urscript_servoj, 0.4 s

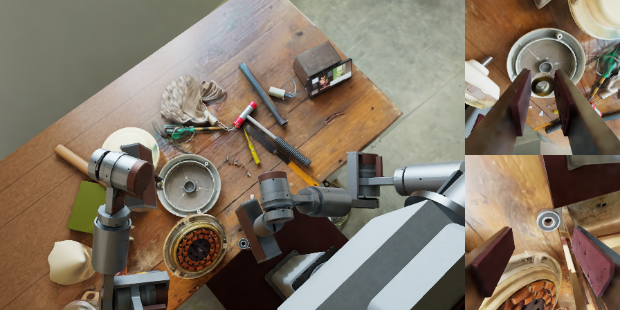R joints 122 -111 -134 -90 15 114 163, 236 76 65, 6 22 -97, -96 29 0, 51. L joints -132 -93 132 -95 -41 119 -117, 496 171 177, -7 -18 -98, 84 -54 4, 20. Camera 206 153 1206, 21 -18 -96, -65 -76 0
servoj([2.1219, -1.9339, -2.3415, -1.5736, 0.2665, 1.9858, 2.8380]) # right
rq_move(99) # right
servoj([-2.2969, -1.6227, 2.3009, -1.6591, -0.7190, 2.0777, -2.0413]) # left
rq_move(195) # left

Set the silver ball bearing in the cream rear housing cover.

servoj([2.0860, -1.9296, -2.3582, -1.5983, 0.2508, 1.9833, 2.8438]) # right
rq_move(103) # right
servoj([-2.2969, -1.6274, 2.3067, -1.6565, -0.7200, 2.0773, -2.0372]) # left
rq_move(255) # left
